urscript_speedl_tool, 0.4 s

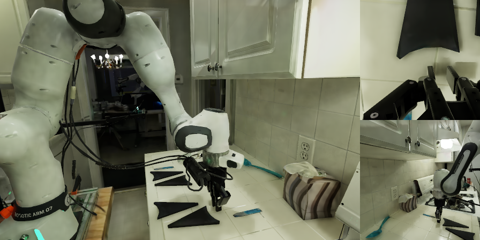R 112 442 548, 2 100 1, -31 0 95, 24. Camera 462, -1 23 97, 100 4 0

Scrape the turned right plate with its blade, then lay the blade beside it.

speedl(in_tool([-0.127, -0.082, -0.003, 0.01, 0.01, 0.17]), a=5)
rq_move(149)
